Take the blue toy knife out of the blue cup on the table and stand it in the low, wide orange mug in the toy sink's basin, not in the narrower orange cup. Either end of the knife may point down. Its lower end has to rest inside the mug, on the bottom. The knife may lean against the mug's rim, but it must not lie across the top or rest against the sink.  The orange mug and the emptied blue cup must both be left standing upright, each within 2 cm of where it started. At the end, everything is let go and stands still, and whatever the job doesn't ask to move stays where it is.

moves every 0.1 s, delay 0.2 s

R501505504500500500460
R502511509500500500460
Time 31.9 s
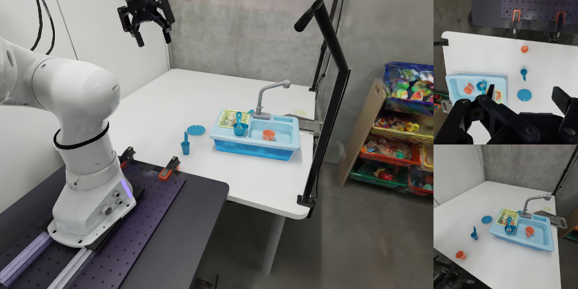C536 R459541426519598504406518529088e402484312

R505527521500499501461
R507541532500498502470
R510558543499497503480
R511569550498497505489
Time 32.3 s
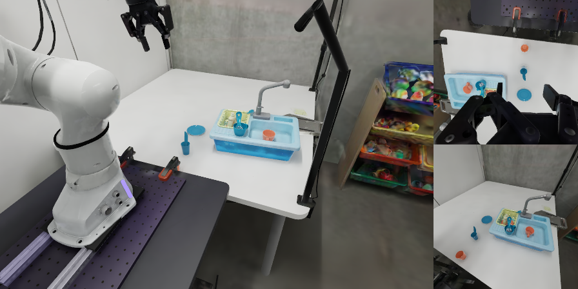C536 R460546430519598504405517528057e404480317

R512576553498496506500
R512579554497496507500
R512581553497496508500
R512582552497495508500
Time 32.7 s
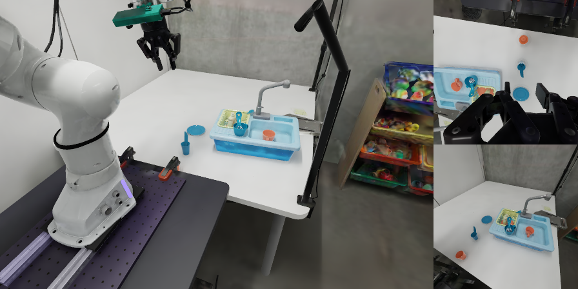C536 R463563441516599505404515524046e410471330

R513582551497494508500
R513583551497494508500
R513585549497494508500
R513587547497494507500
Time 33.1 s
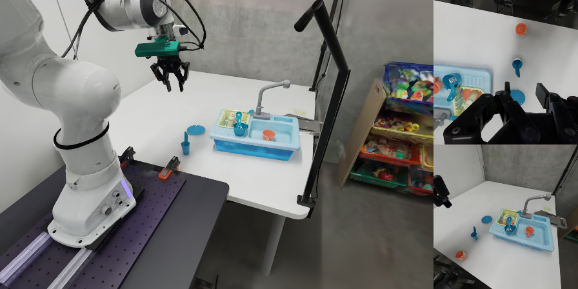C536 R465587454510599503402509519046e422463356

R512589541498494506500
R511590537498495505500
R509581529499496504500
R508571523499497503500
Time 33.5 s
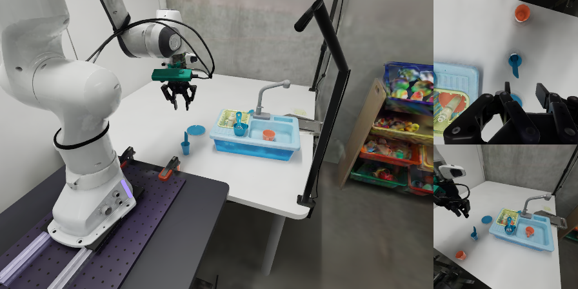C536 R467612464503600501401503514046e433466386

R506552518500498502500
R505535515
R504517512
R503505510
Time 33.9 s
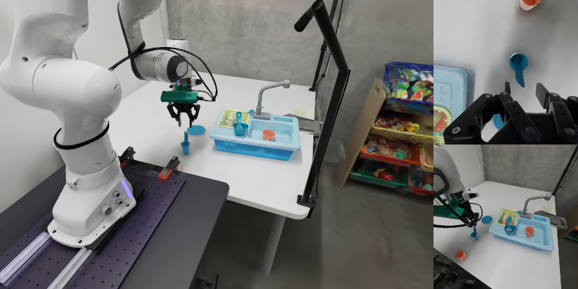C536 R469633468501600499401501511046e441476406

R503499508
R502496507
R502496506
R502497505
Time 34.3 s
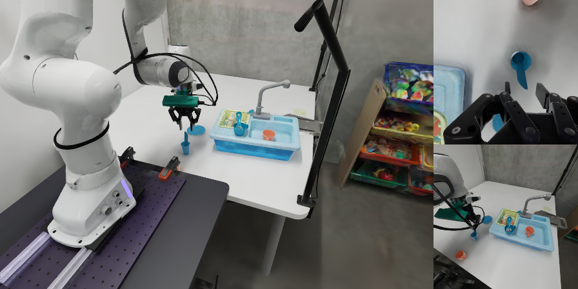C536 R469637470501600499401501511046e442479410

R502498503
hold
hold
hold
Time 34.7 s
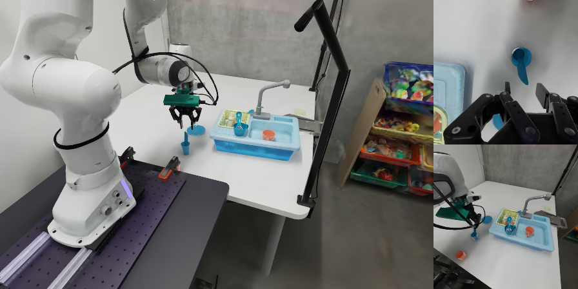C536 R470636471500600500401500511046e443479410

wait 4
R499504498
R498508498500499500500
R497518496500498500500
R496527494500496500500
R496531493
R496531493
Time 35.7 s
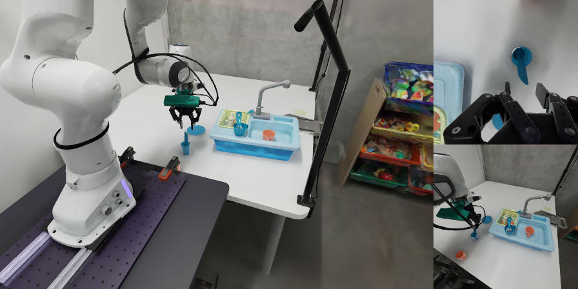C536 R470637471500600501400500510046e443480411

R498524495499499500490
R499518497499500500490
R500510500500500500493
R501506502
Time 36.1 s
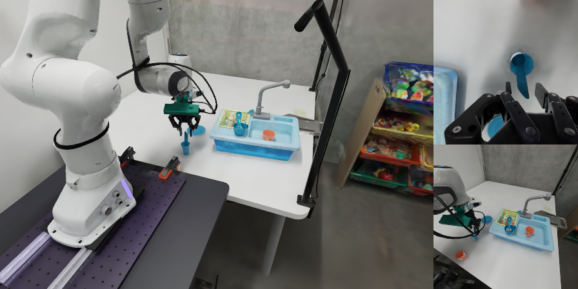C536 R468645469500600500400500508039e445484415

R501504502
R501504501
R501504501
R501504501
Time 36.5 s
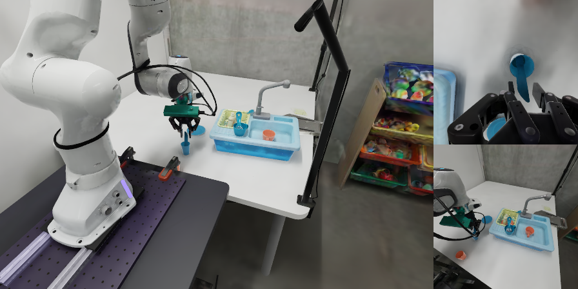C536 R468646469500600501400500508035e446485416

R500504501
R500503501
hold
hold
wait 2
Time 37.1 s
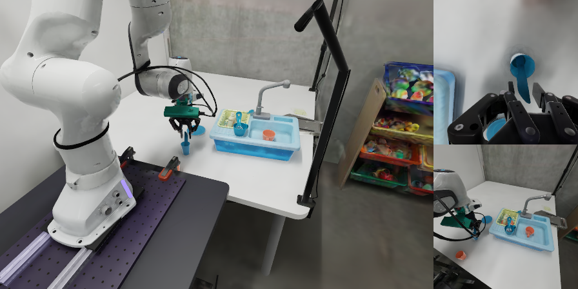C536 R468647469500600500400500508035e446485416

hold
R500499499500500500464
R500499499500500500464
R500499499500500500467
R500499499500500500477
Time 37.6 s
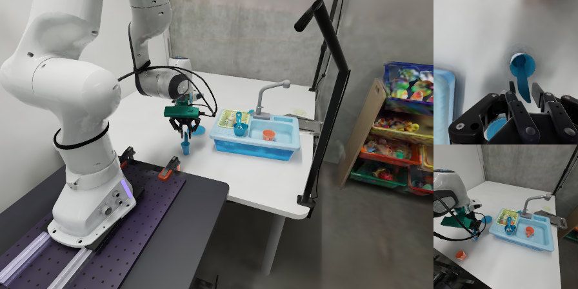C536 R468647469500600500400500508028e446486417

R500499500500499500484
R500499500500499500484
R500499500500499500484
hold
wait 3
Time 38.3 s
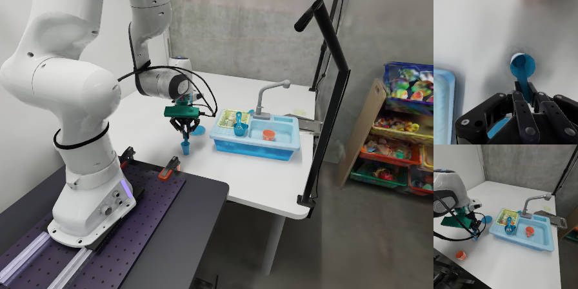C536 R468647469500600501400500508016e446486416

R500494500
R500488502
R501472505
R500458507
R502437507498504500490
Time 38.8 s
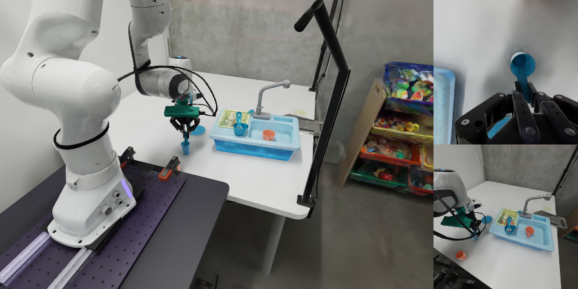C536 R469646470500600501400500507016e446485415

R504421508497509500490
R518415501496518500490
R532416493496526501490
R550430480495534501490
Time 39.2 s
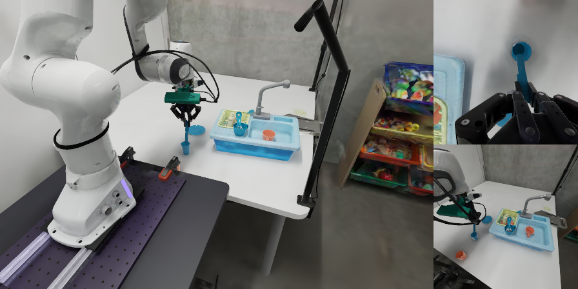C536 R471631474500600501401500511016e443477407

R561444472495539502490
R567457468494544503490
R569465468494547504490
R569468471495550506490
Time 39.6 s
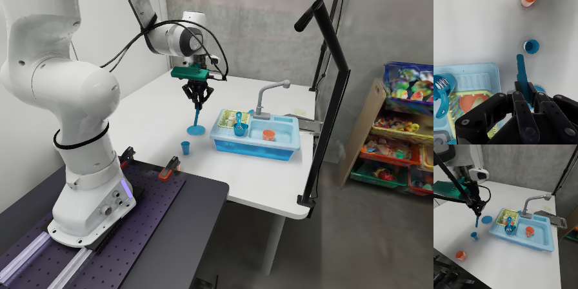C536 R490608468500600497411501545016e441469393

R568469475496552507490
R570472480497553508490
R573476484497554508490
R576486491497554509490
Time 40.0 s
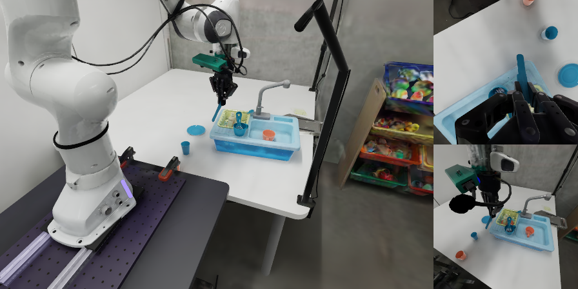C536 R513597456494600495443500582016e445469390

R580495497497554509490
R581511508498553509490
R583523517499551509490
R577541529499548509490
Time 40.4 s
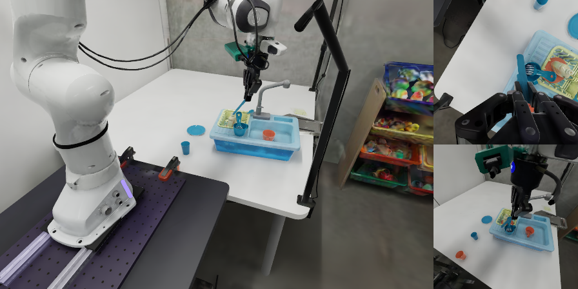C536 R534592450487599499487499599016e453473392

R572553539500545509490
R564564544500541508490
R558569546500537507490
R545566541501529506490
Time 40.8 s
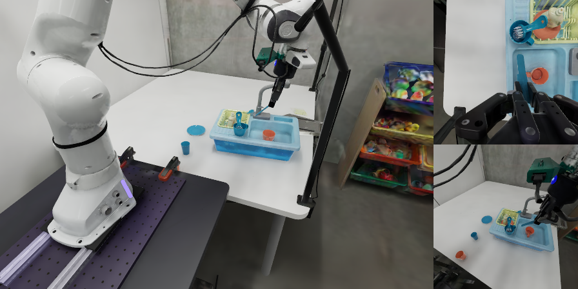C536 R559602454482598509539498592016e470489402

R534561537501523505490
R521545530502515504490
R513532525502510503490
R506516522502506502490
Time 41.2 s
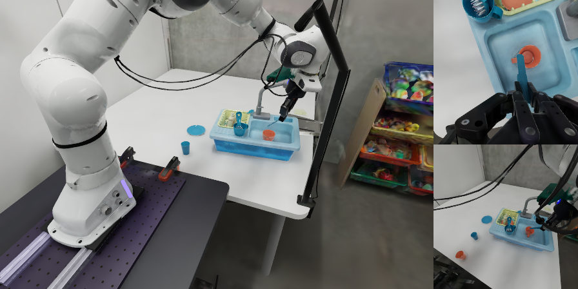C536 R570619459482597513559500581016e480505408

R502506520502504502490
R499501518502503502490
R496500517502503502490
R495501515502503503490
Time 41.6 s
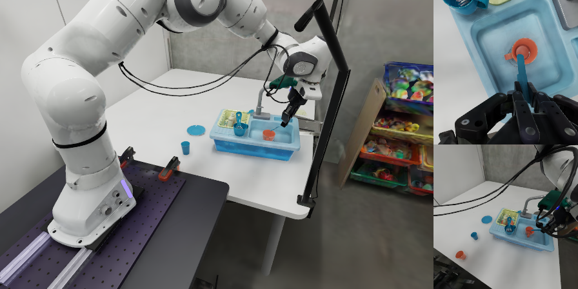C536 R574625462483598514562500578016e484513409

R494502514502503503490
R494503512501502503490
R496503508
R498502504
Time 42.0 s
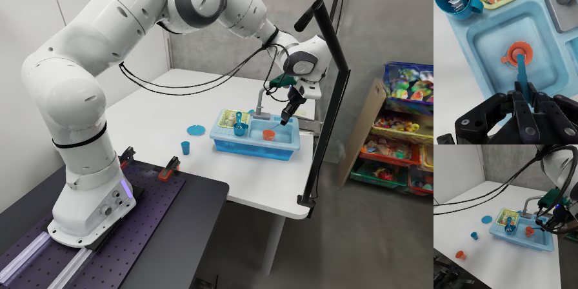C536 R573625464481597515564500577016e484513410

hold
hold
hold
R500499499
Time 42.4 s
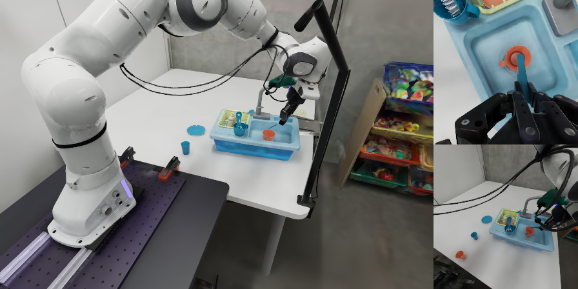C536 R572626466480597516564501577016e485515410

R500499498
R500499498
R499499498
R499499498
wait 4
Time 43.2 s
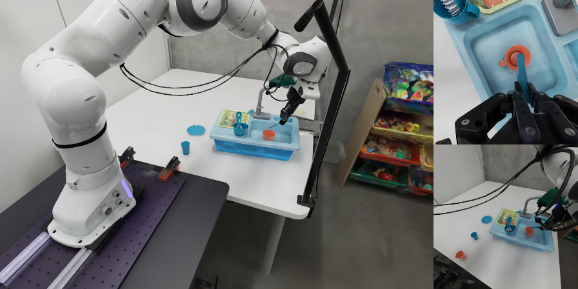C536 R573625466480597516564501577016e484515410

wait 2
R498504500
R498508500
R497518501
R497526503
R497532505
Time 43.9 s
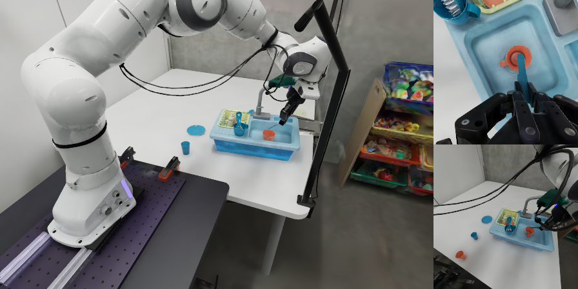C536 R572626465480597515564501577016e484516411

R499535506
R501532507
R503527508503500498490
R504519508503500498490
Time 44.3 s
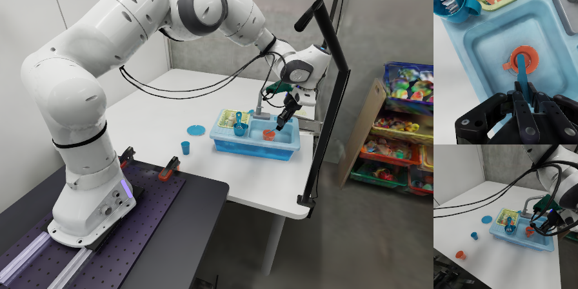C536 R570633465479597514564503576016e485518412

R505513507503499498490
R506508507503499498490
R507505507503499498490
R507504507503499498490
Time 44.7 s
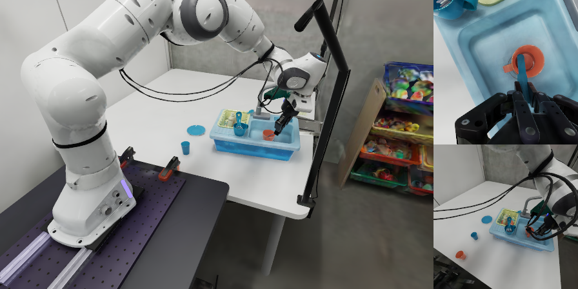C536 R569639465478597514565503576016e485521412

R507504507503499498490
R507504507503499498490
R507504507503499498490
R506504506503499498490
R505504503
R504503501
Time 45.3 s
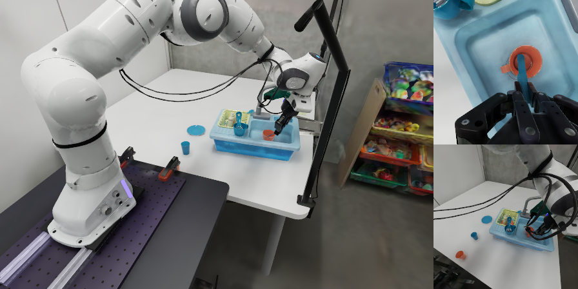C536 R570639466480597515565502576016e485521412

R503501500
hold
hold
R498499501
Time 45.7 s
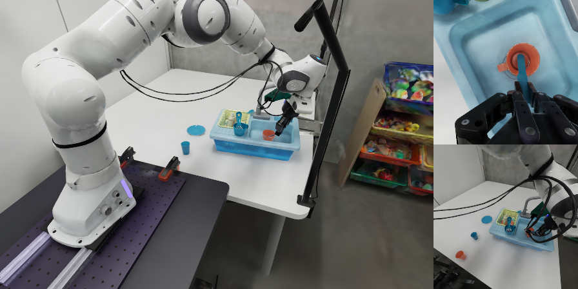C536 R571640467481597517564500576016e486522412

R498499500
R498500499
hold
hold
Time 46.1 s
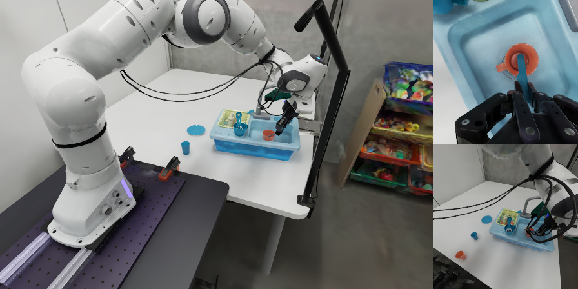C536 R571640467481597517564499577016e486522412

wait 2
R498500499499500501514
R498500499499500501514
R498500499499500501514
R498500499499500501507
hold
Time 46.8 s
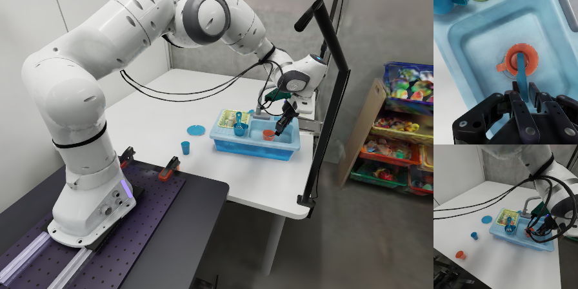C536 R571640467481597517564499577027e486522412

hold
hold
hold
hold
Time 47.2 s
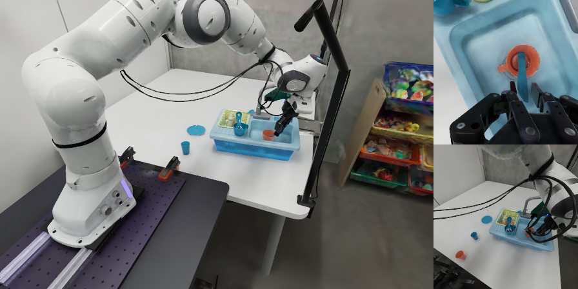C536 R570640467480596517564500577030e486522412

R502499500
R502499500
R502494499499500499510
R503489498499500499510
R503475497499500500540
R503460496500500500540
R504445494500501500540
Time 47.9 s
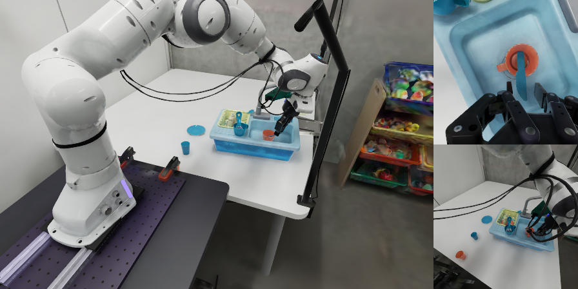C536 R571639467480597517564500577041e486522412

R503434492499501500537
R501442491499500500528
R498454492499500500519
R495474493498500501511
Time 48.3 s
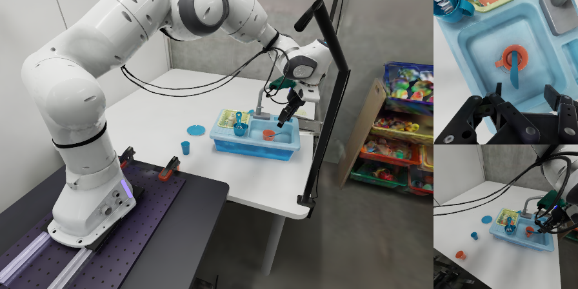C536 R574623467480596518564499577077e485516410

R493490493
R494499493
R495501493
R496500494
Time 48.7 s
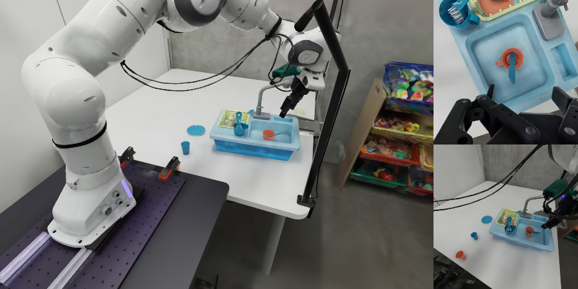C536 R574616467480596517564499577088e484512409

R496500495
R496499497
R497497499
R497496501
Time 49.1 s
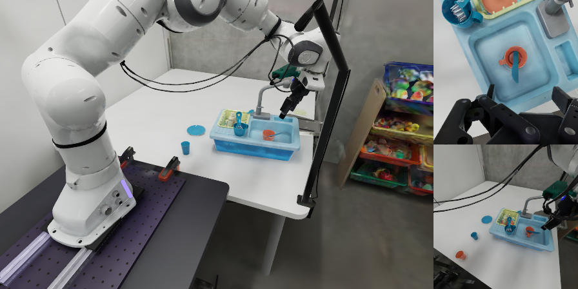C536 R574617465480597515564501577088e484512409

R498496502
R499498502
hold
R502502500
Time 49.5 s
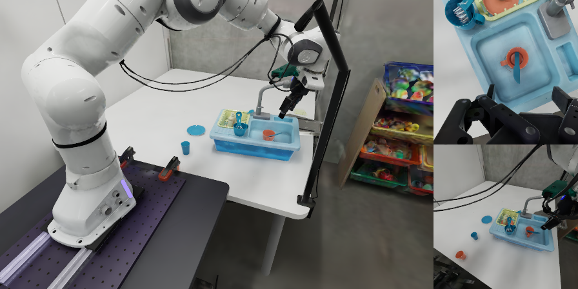C536 R573616465479597516564501577088e484511409

R502502500
R502502500
R502501500
hold
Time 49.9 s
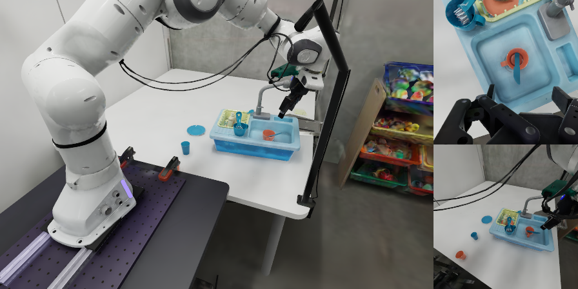C536 R573616465479597516564501577088e483511408

hold
hold
hold
hold
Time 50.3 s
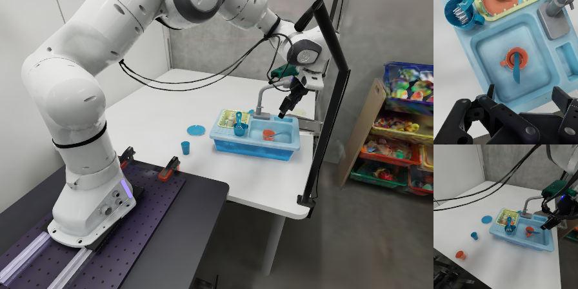C536 R573616465480597516564501577088e483511408

hold
hold
hold
hold
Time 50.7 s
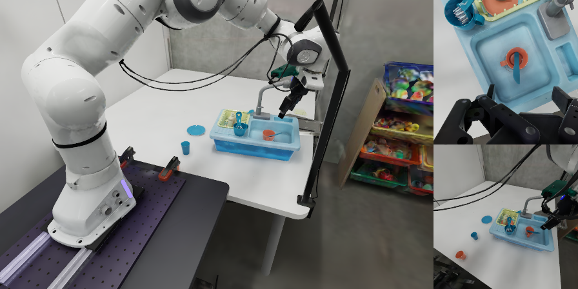C536 R573616465480597516564501577088e483511408

hold
hold
hold
hold
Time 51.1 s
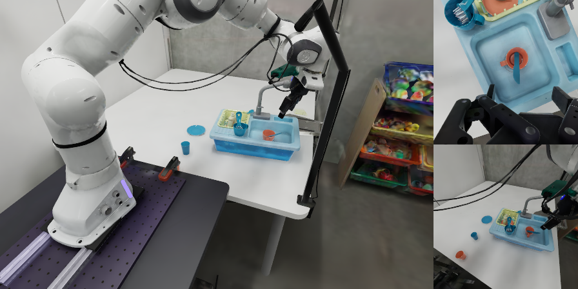C536 R573616465480597516564501577088e483511408

done
